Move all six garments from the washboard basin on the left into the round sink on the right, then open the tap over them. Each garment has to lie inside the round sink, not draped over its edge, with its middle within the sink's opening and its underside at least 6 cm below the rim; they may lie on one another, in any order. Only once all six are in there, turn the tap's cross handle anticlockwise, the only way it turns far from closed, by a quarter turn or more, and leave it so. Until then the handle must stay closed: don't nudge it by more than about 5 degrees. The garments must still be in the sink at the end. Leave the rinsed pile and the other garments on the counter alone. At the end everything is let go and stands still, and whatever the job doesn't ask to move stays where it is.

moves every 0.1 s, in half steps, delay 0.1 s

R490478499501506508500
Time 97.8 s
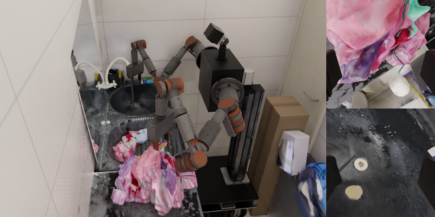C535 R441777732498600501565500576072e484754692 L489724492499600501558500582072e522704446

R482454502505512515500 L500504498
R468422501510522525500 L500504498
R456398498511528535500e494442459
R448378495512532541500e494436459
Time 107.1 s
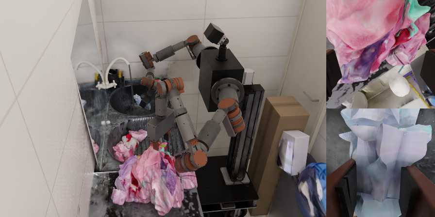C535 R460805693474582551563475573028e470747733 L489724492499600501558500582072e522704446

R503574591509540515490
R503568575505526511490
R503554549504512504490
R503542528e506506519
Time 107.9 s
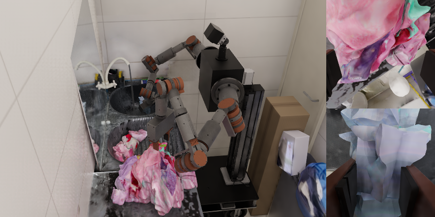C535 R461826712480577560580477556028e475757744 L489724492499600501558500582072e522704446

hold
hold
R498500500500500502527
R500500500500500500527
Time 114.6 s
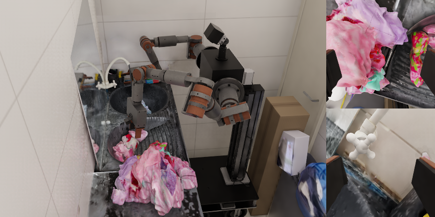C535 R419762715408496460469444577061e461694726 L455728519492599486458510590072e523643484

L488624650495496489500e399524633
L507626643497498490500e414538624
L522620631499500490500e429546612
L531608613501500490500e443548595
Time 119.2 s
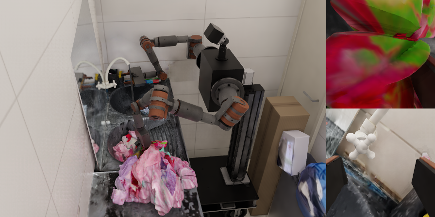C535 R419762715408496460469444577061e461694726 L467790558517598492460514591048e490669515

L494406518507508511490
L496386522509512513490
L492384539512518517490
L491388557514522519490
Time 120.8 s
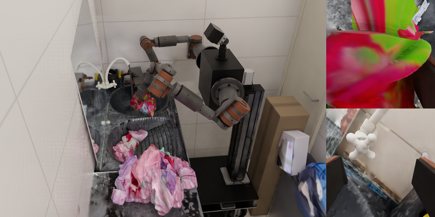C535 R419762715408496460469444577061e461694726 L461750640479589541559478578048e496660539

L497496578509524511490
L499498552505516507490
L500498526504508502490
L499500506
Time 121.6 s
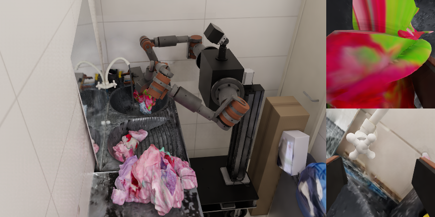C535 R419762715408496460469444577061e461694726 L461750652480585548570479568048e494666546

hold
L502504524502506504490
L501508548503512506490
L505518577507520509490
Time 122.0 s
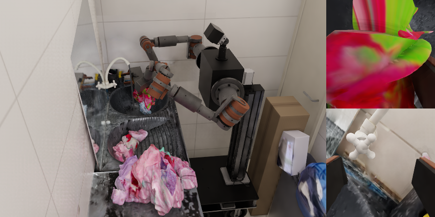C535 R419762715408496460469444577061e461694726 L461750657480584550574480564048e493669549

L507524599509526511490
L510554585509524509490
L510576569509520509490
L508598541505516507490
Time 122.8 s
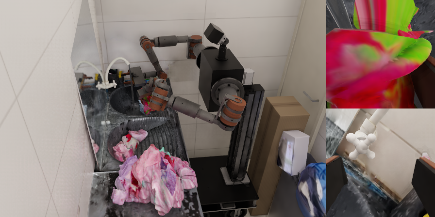C535 R419762715408496460469444577061e461694726 L463786681485574565591484539048e491701564

L505614511504510504490e499608506
L495596508501508508490
L484580500499506510490
L478564498499506512490
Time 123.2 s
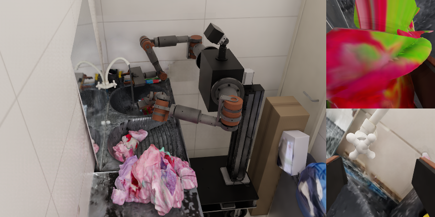C535 R419762715408496460469444577061e461694726 L461804682484572567594490533048e491716567

L476552496497504512490
L480544494497504512490
L478536498499502512490
L488522497497500506490e506528501
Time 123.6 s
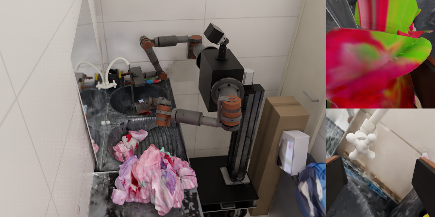C535 R419762715408496460469444577061e461694726 L455814681478572566595500531048e494724569

L498506500e501518494
hold
hold
hold
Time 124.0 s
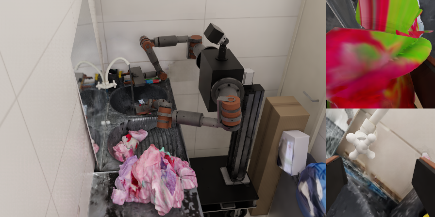C535 R419762715408496460469444577061e461694726 L455815681478572566595500531048e494726569

hold
L500500500500500500523
L500500500500500500523
L500500500500500500513
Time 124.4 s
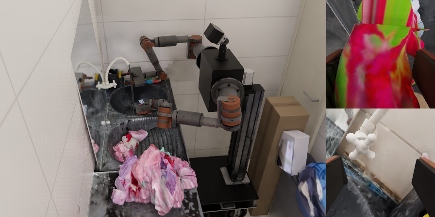C535 R419762715408496460469444577061e461694726 L455815681478572566595500531070e494726569

hold
hold
hold
L497480486
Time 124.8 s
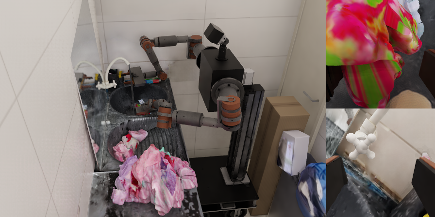C535 R419762715408496460469444577061e461694726 L456814681479572566595500531070e492723567

L494460473
L482430454
L477408442
L478396434e464422416
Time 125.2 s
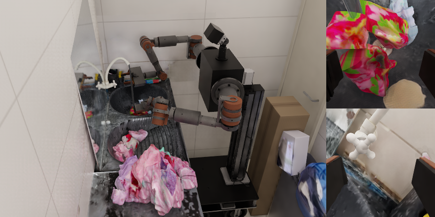C535 R419762715408496460469444577061e461694726 L453802672479572566595500531070e488712558

L477388427500498498500e470420411
L487398422498478480500
L498412417495460463500
L507438424496452457500
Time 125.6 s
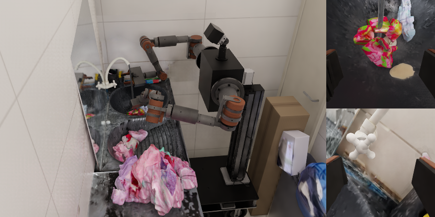C535 R419762715408496460469444577061e461694726 L452781655480577560588487546070e483696542

L512456433496448455500
L512476421496446459500
L511488409495444463500
L506498394495442467500
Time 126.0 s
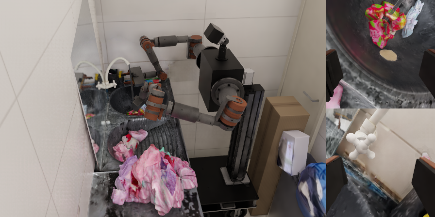C535 R419762715408496460469444577061e461694726 L455775635483586549546463581070e485683530

L505506388497438472500
L503510384494438473500
L503510384495438471500
L504508398496444474500
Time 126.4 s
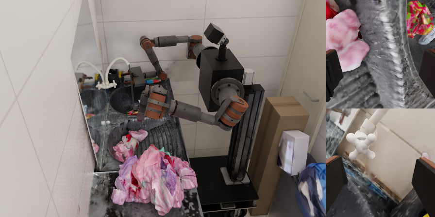C535 R419762715408496460469444577061e461694726 L456777613482591539500461592070e487676520

L502506410496452478500
L502504436498466484500
L502504456497476490500e508486483
L500502478498488496500e507488495
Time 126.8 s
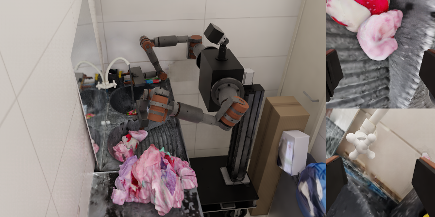C535 R419762715408496460469444577061e461694726 L456778598485594532469465588070e489672512

L498500496
hold
hold
L500518500504498500500
L500538502508496499500
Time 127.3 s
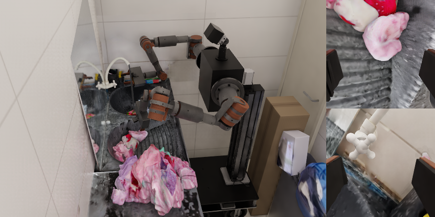C535 R419762715408496460469444577061e461694726 L456779598484593533468464587070e488673511

L502564502510494499500
L499580506514492499500
L497580512506496499500
L494574520
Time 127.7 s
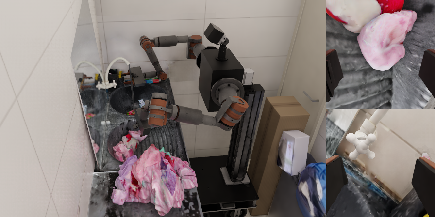C535 R419762715408496460469444577061e461694726 L455795599483591539463458583070e485680513

L494556520
L497540514
L497530512
L497526510
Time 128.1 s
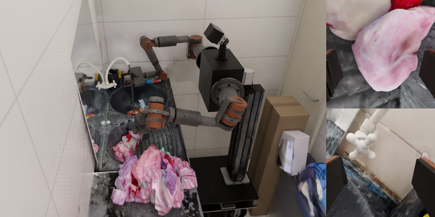C535 R419762715408496460469444577061e461694726 L454804604483590539463457583069e483688518

L497514506502500498460
L500504502502500498460
L500500500500500500460
L502498502500500502466
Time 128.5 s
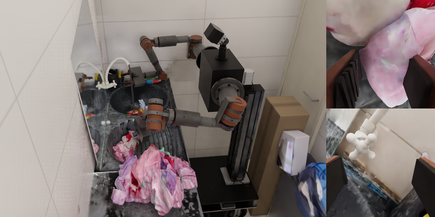C535 R419762715408496460469444577061e461694726 L454808601484592537460460583018e482690518

L501496508502502502482
L501498506502504500485
L500490518506506501487
L502496502500502500487
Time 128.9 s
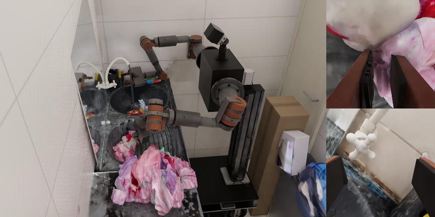C535 R419762715408496460469444577061e461694726 L453807600483591537460460582013e482690518

L501496506500502502488
L501498506
L502498504
L500496504
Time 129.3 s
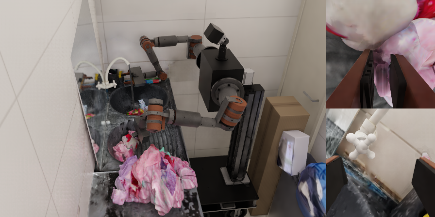C535 R419762715408496460469444577061e461694726 L453807600483592537460460582013e482690518

L500496504
L501498506
L501498506
L502498504
L502498504
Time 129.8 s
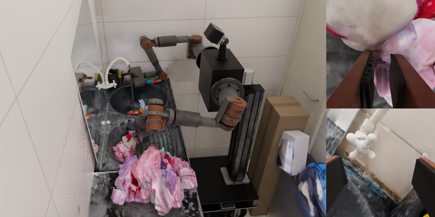C535 R419762715408496460469444577061e461694726 L453807600483591537460460582013e482690518

L500496504
L502496504
L501498506
L501498506
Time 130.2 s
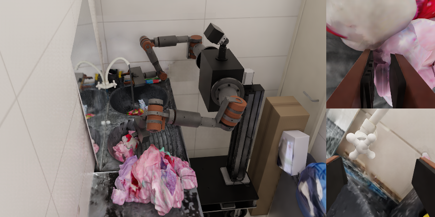C535 R419762715408496460469444577061e461694726 L453807600483591537460460582012e482689518

L502498504
L501474508499512506490
L501450512499520512490
L502420518498530520490
L502398520496536524490
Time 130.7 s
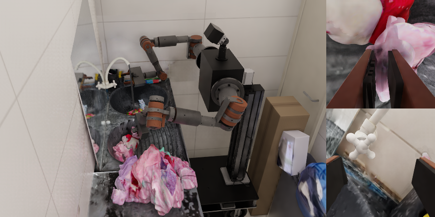C535 R419762715408496460469444577061e461694726 L454797604481590539477457587010e485681518

L500380522493542529490
L500370522493544531490
L501372536495544532490
L501380548495546532490
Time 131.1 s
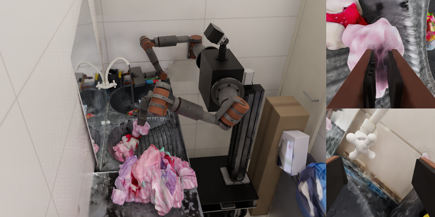C535 R419762715408496460469444577061e461694726 L455770610474587543518461590010e491666519

L501408574495548534490
L499434600497546532490
L501472617495546530490
L500500629495544528490
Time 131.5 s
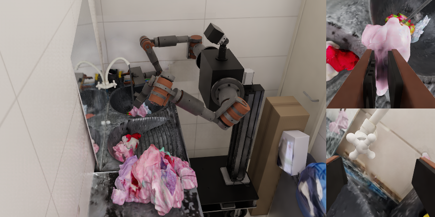C535 R419762715408496460469444577061e461694726 L455755630470581550558474578010e494662528

L501544615492544523490
L501576600488542521490
L500600584486538519490
L499612572488534517490
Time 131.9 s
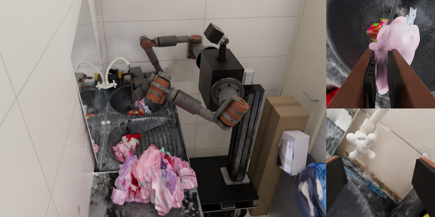C535 R419762715408496460469444577061e461694726 L454768653472580553583492555010e491675547

L498618566487534515491
L500618566485534515491
L502612562489528511490
L501606554493522509491e513626551
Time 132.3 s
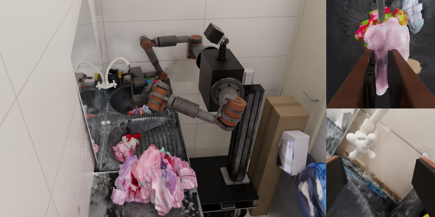C535 R419762715408496460469444577061e461694726 L452793666475583551594509532010e490697562

L501586534498510504491
L502568516
L499548506
L502538502
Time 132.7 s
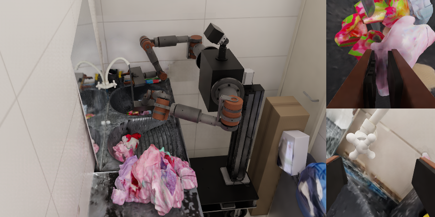C535 R419762715408496460469444577061e461694726 L451808671476582551595510529010e492714568

L502520500
L502506500
Le498510496
hold
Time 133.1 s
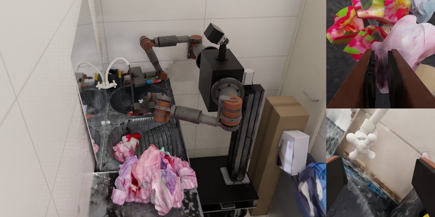C535 R419762715408496460469444577061e461694726 L452811671476583551595511528010e493717569

hold
hold
hold
hold
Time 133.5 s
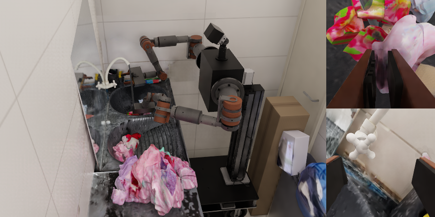C535 R419762715408496460469444577061e461694726 L452811672476583551595510528010e493718569

L500500500500502500523
L500500500500502500523
L500500500500500500509
hold
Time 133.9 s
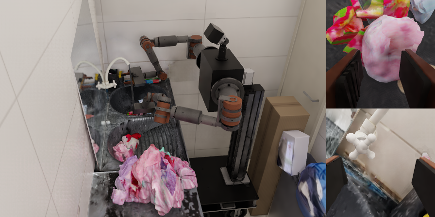C535 R419762715408496460469444577061e461694726 L452811672477583551596510527032e493718569

hold
hold
L501482486
L503464472
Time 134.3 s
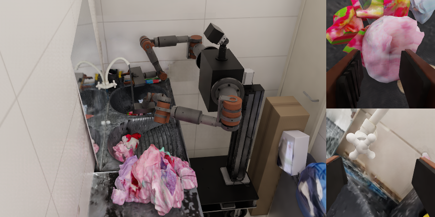C535 R419762715408496460469444577061e461694726 L453810670477583551596510527032e491714566

L499438452
L500420438
L495404427498500504500
L493398421497500506500e480414414
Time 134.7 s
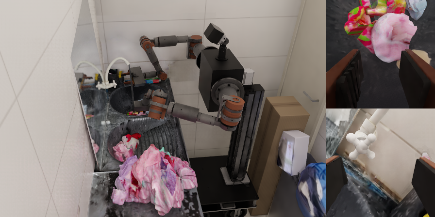C535 R419762715408496460469444577061e461694726 L454792655476583550596511527032e487696553

L476402417490504519511e493414427
L462410416481506530511
L464440412477502528509
L471470407476498524507
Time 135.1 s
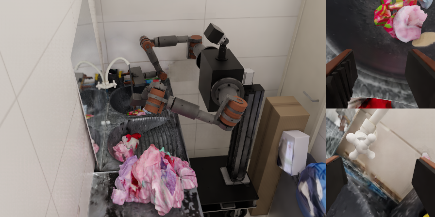C535 R419762715408496460469444577061e461694726 L448776640463583541593530522048e486682542

L484504392472492519505
L495526381470486515500
L500536377469484511505
L500536377469484511500
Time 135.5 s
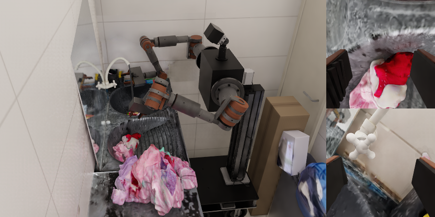C535 R419762715408496460469444577061e461694726 L446782611449585514585548522056e488675539

L500536377469486513500
L500536377469486511500
L500532390473486510506
L501528406475488510506
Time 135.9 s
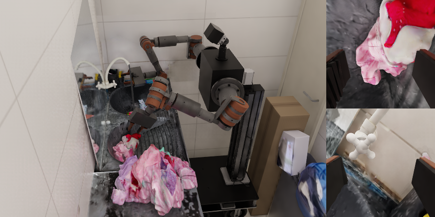C535 R419762715408496460469444577061e461694726 L446788588442581492579559520061e488675539

L500522434481492506500
L500516456490494503500
L500506476
L501502494
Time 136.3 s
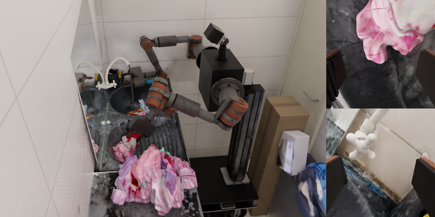C535 R419762715408496460469444577061e461694726 L446792577440578481576563517063e487676540

hold
hold
L491510485496498502500
L483522468494496503500
L472538451489494505500
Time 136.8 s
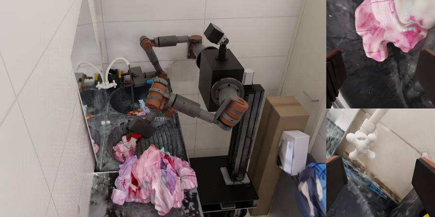C535 R419762715408496460469444577061e461694726 L444794574439576479575564517063e486679541

L466548437485492507500
L463552448491494505500
L459554464496496502500
L470540477
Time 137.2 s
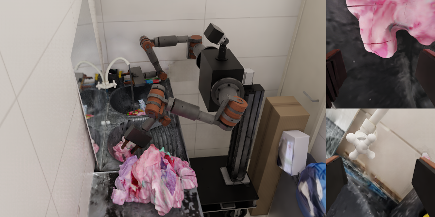C535 R419762715408496460469444577061e461694726 L435804564437572470571568516063e484687541

L481526486
L485518493
L488516495
L488514495
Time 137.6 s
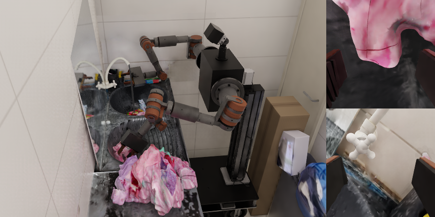C535 R419762715408496460469444577061e461694726 L431809562437572470571568516063e483692540

L488514495
L491514493
L490512495
L496510498500500500460
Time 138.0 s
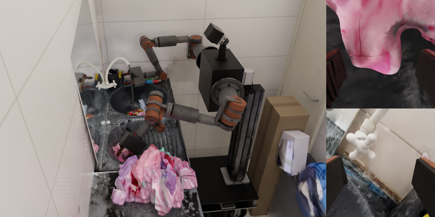C535 R419762715408496460469444577061e461694726 L430812561438572470572568515063e482695539

L504508498500500502460
L504506496500500502460
L508508501500500500460
L504504500500500500460
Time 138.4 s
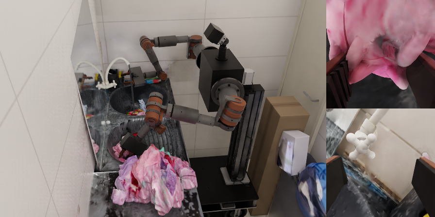C535 R419762715408496460469444577061e461694726 L431813561437572470571568515044e482696539

hold
hold
hold
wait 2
L501478506506498497490
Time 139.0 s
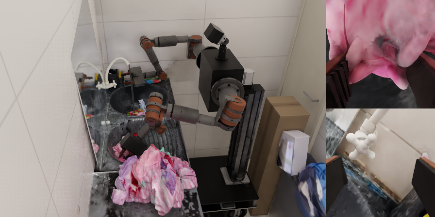C535 R419762715408496460469444577061e461694726 L431813561437572470571568515044e482694538

L503456514513498491490
L502424524521498486490
L503402532528498483490
L501384536532496481490
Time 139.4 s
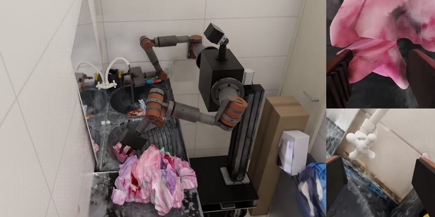C535 R419762715408496460469444577061e461694726 L432800565447582480578557525044e485682529

L502372540536496477490
L503370549536496477490
L505372553536496479490
L510380565534498481490
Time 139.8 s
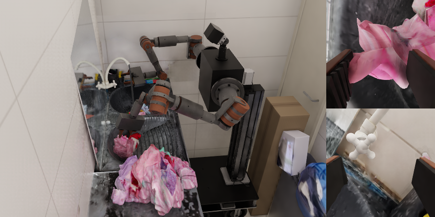C535 R419762715408496460469444577061e461694726 L434773575463593503586533539044e491666516

L513388574532498481490
L516398586530500485490
L521408596529502487490
L526420607525504488490
